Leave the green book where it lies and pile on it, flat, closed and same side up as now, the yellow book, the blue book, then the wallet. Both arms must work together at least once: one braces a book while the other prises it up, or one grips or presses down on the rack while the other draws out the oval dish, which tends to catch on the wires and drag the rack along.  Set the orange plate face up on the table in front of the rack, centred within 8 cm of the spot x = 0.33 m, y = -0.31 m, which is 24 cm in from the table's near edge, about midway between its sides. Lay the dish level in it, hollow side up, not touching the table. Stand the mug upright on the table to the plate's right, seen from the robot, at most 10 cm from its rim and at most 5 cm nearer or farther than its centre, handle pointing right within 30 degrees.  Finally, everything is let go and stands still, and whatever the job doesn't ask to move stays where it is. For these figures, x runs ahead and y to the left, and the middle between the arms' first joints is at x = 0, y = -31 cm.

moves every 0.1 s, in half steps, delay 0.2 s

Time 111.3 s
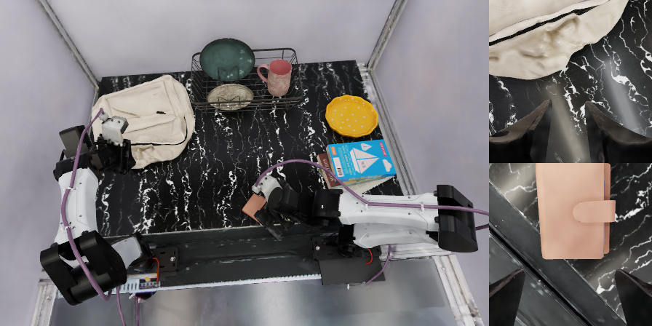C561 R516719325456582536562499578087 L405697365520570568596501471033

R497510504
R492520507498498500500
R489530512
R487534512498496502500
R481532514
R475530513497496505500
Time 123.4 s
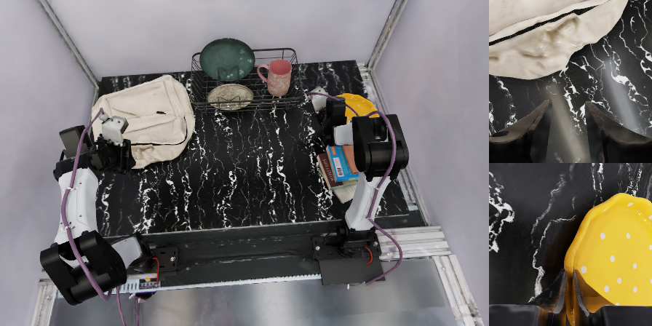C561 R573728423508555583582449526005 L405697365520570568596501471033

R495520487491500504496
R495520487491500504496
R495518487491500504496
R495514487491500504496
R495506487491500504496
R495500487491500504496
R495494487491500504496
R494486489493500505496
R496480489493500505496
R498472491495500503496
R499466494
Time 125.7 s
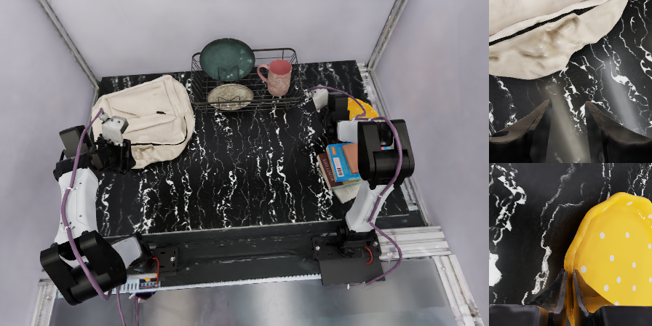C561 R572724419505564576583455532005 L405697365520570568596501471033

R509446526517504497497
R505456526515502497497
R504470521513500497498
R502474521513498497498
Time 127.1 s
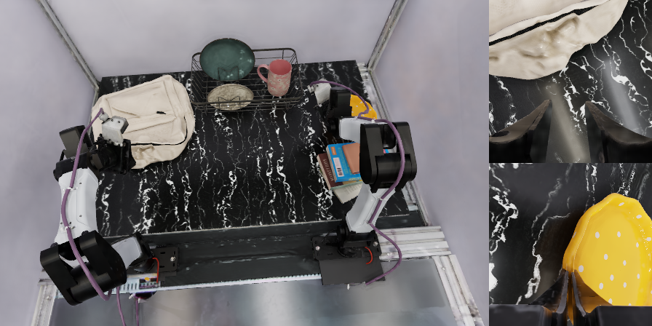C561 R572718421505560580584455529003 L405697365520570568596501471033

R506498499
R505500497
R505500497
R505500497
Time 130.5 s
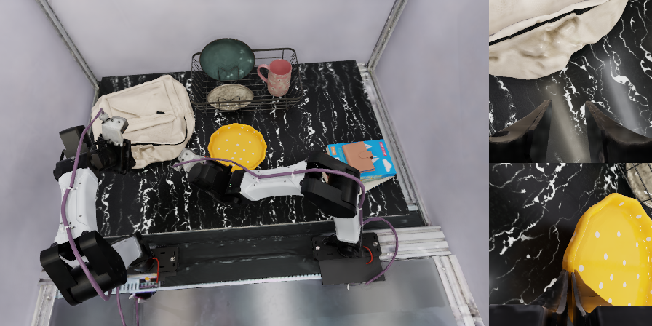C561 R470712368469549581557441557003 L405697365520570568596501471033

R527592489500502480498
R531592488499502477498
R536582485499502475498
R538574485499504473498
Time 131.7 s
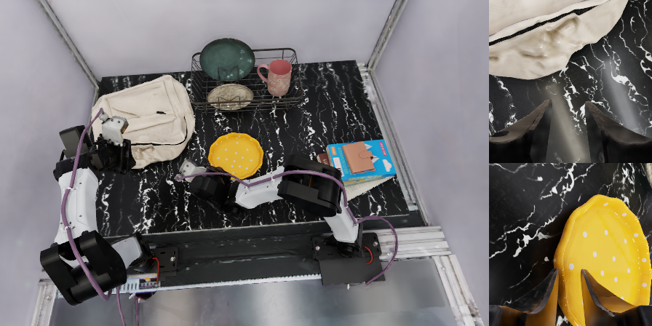C561 R470724367471547583555436555022 L405697365520570568596501471033

R507516495493498496500
R502514492493498496500
R498510491494498499500
R489496485494498501500
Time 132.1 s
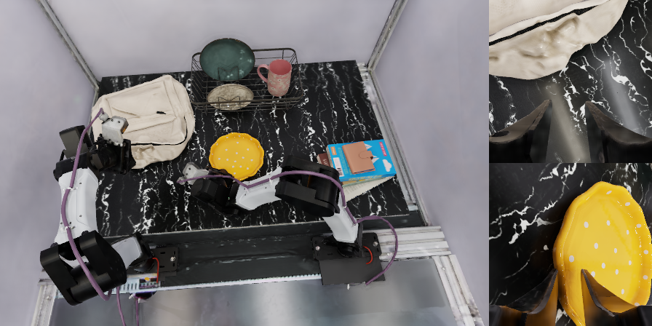C561 R472727367475549584552434554022 L405697365520570568596501471033

R479482481495498503500
R472464476497498505500
R459446473498498510500
R456420474499498512500
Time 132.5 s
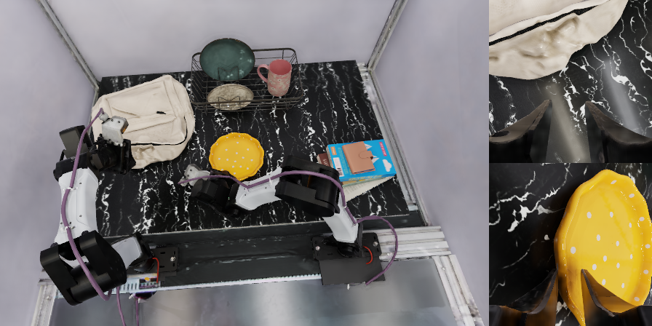C561 R474728366477551583549433555022 L405697365520570568596501471033

R459398479501500513500
R472406488501502513500
R479420494503502515500
R486442497503504513500
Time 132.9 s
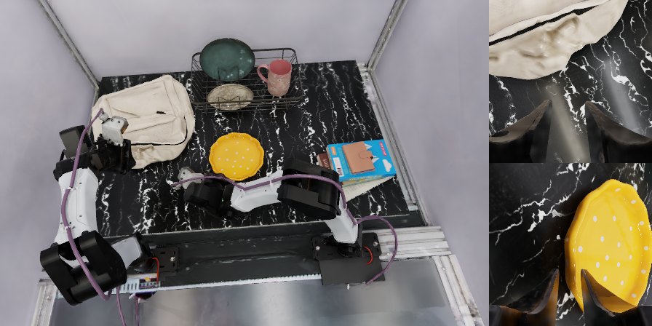C561 R470723362476553581547433558022 L405697365520570568596501471033

R488458499502504511500
R486460499501502513500
R482458500503502515500
R482458500503502515500
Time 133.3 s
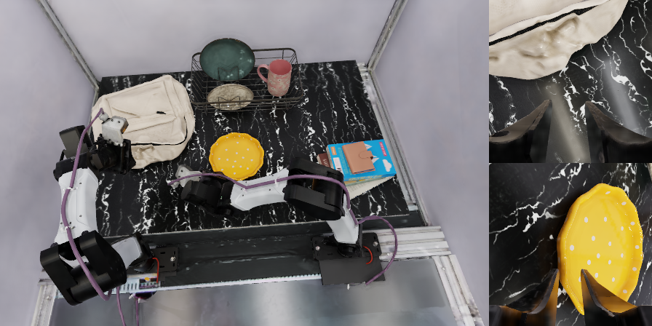C561 R470720361476554581547433558022 L405697365520570568596501471033

R484464501503502513500
R489476502502500509500
R498492502
R502504500
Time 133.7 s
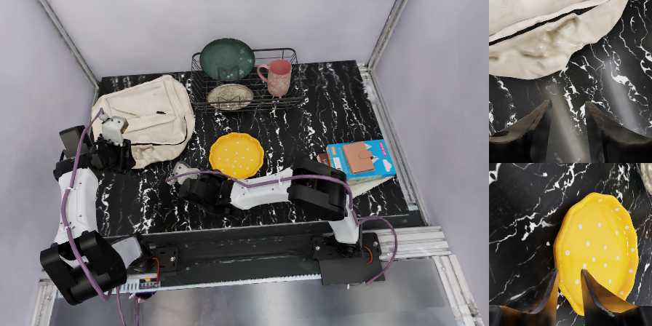C561 R468715361474551582551435557022 L405697365520570568596501471033

R502508500
R502508500
R502508500
R502508500
R502508500
R502508500
R502508500
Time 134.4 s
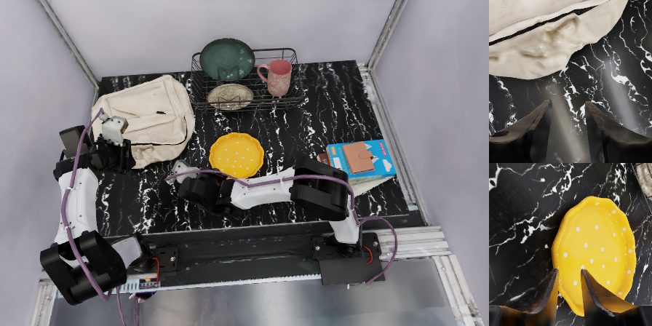C561 R467714361473551582552436556022 L405697365520570568596501471033

R504508501
R504508499
R504508499
R502506500
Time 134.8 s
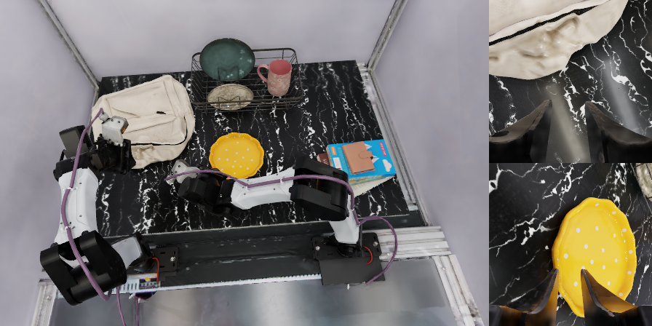C561 R467714361473550582552436556022 L405697365520570568596501471033

R500504500
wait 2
R535486536493510503505 L537494538506516501500
R568468574486520507505 L574488577513532505500
R599452603479528512508 L605482612519546506500
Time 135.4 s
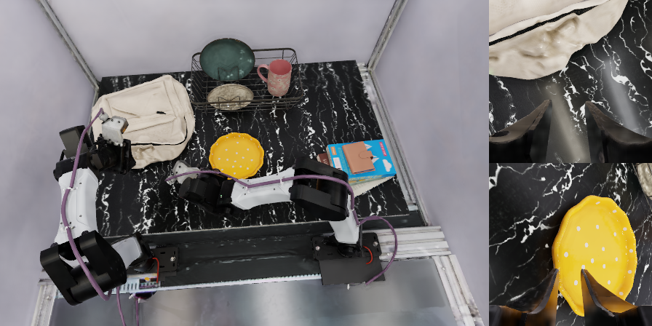C561 R468714361473551582552436556022 L405698365521570568596501471033

R618438621476532517505 L611468634529550508500
R615440612475532521508 L601454642535548507500
R608454598473528523506 L600448646540548506500
R603466593471526522509 L609448643542552505500
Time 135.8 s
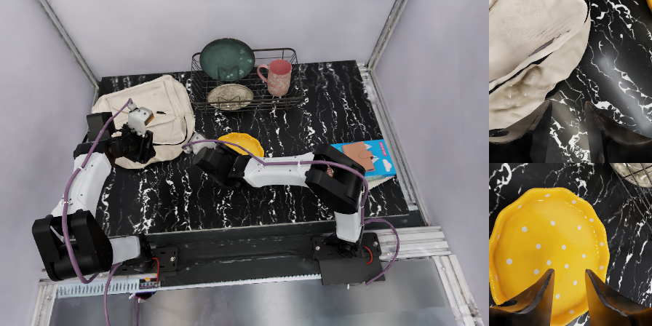C561 R482708379484554582564442551031 L421699377536569563586502448033

R598462596472526525506 L616448641542556503500
R593452601475526530508 L621450636542558503500
R591444603478528534505 L623448634543558501500
R591448603480528537508 L626448631543560499500
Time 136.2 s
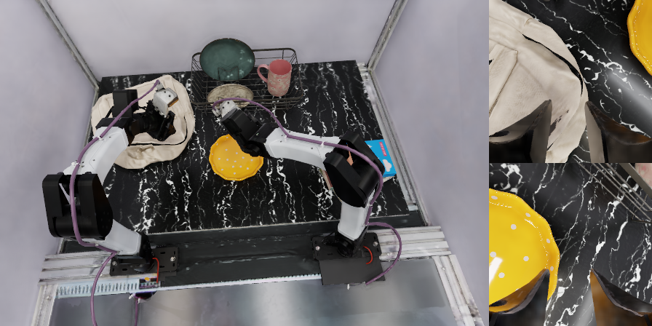C561 R504703399495564577578455543041 L439696400552561560568512428033

R591458603480528537506 L627450627541560498500
R591476603478526534508 L627452623542562496500
R591494603477526534505 L629456617540562496500
R589502600477526534500 L625464606535560497500
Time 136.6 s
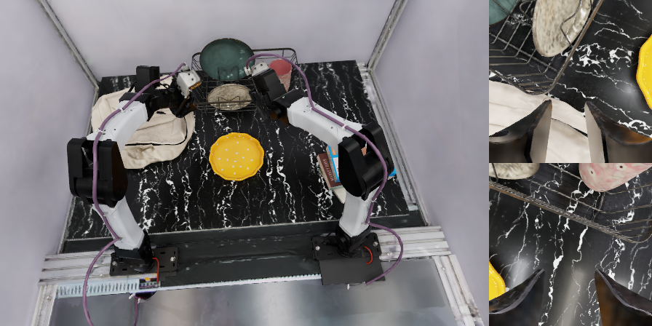C561 R520694415497566575590468531049 L454693418565553554550524417033

R591500601480528537500 L621472593531560496500
R586500596482526537500 L592496556521548498500
R581504591484526538500 L564520524511536498500
R553524560488518530500 L535536491500522500500
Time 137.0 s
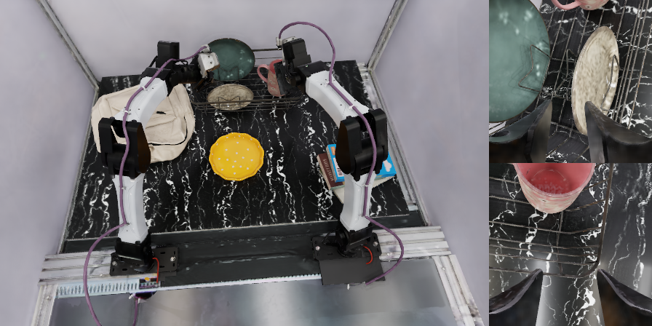C561 R537693435500570571597483517053 L472687439579542545528540413033

R524540530487510524500 L521526488500514500500
R498556502488502516500 L517508489502510498500
R480556498491498512500 L517504489502510498500
R480564498494498511500 L517504489502508498500
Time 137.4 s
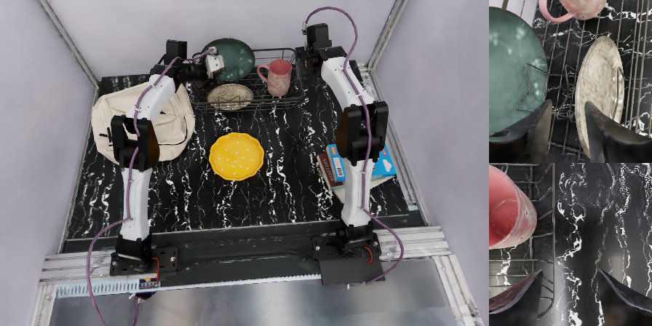C561 R550695446501572569600494505053 L476692442583541538520542411033

R483564503498500510500 L517504489502508498500
R482544508502500509500 L515504489500508498500
R483524511502500509500 L516498491503508496500
R483504515504500509500 L514496493503506496500
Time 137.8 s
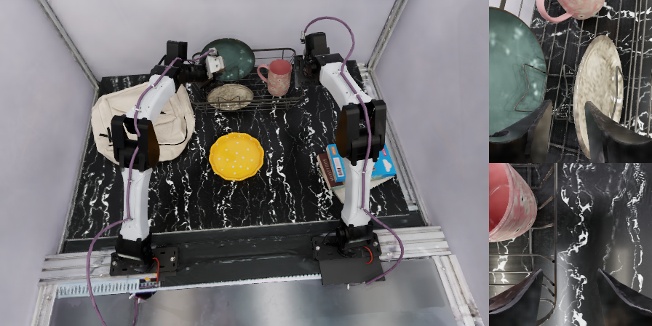C561 R550704444500576565600495506053 L476693441583542538519542411033

R483502513504500509500 L511496494
R483504511502500509500 L507496497
R484504509502500509500 L502490500
R487506505501500506500 L498490502
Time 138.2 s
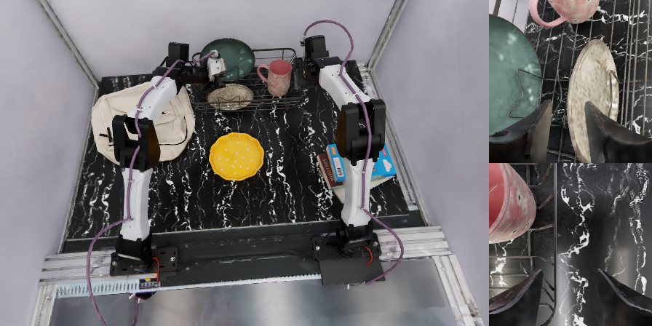C561 R549705444499575566600496505053 L478694440584541535517541411033

R489504504 L498492502
R491500502 L496492501
R494498501 L496494501
R496496501 L496494501
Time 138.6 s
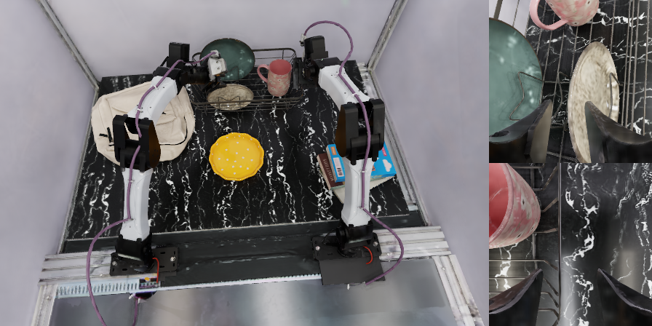C561 R548706445498575566600499505053 L478694440585540535517542411033

R500494502 L498494500
R502494502 L498494500
R502494502 L496494501
R502494502 L496494499
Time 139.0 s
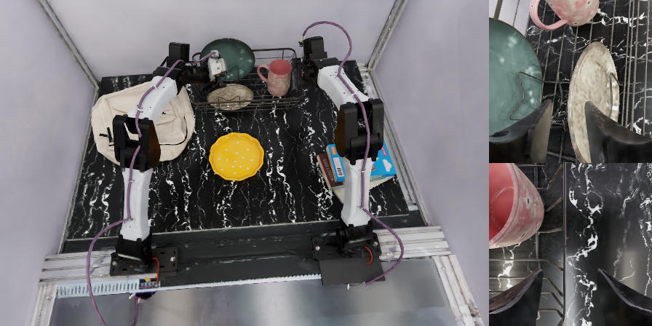C561 R547706445497575566600499505053 L478694440585540535517542411033

R502494502 L498494500
R502494502 L498494500
R502494502 L498494502
R502496500 L498494500
L498494502
L498494500
L498494500
L498494500
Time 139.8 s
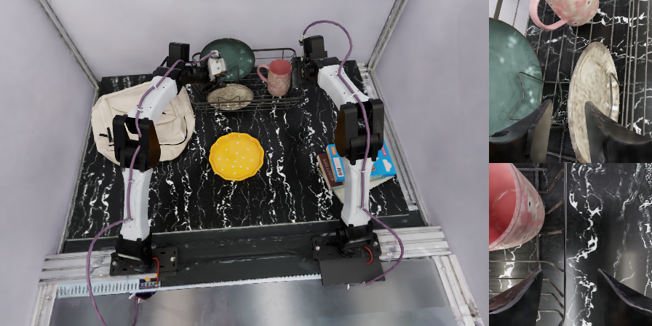C561 R547706445497574567600499505053 L478694440585540535517542411033

L498496500
hold
hold
L500504500
L500504500
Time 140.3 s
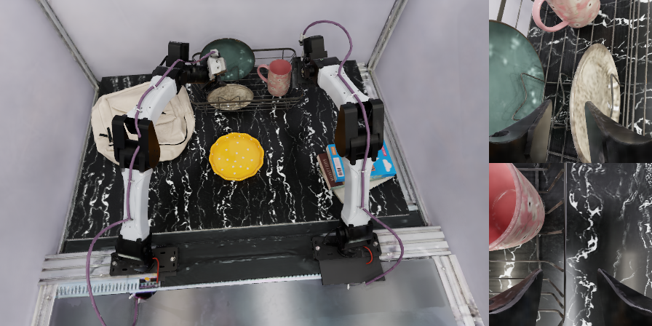C561 R547706445497574567600499505053 L478692440585540535517543411033

R498502498 L503518507496498507500
R494502499 L505530513496496511500
R492502498 L506540522494492517500
R490502498 L509560526492492521500
R490502498 L511594525486494519500
R494502499 L510614520482494517500
R498502500500500500460 L506616518483496513500
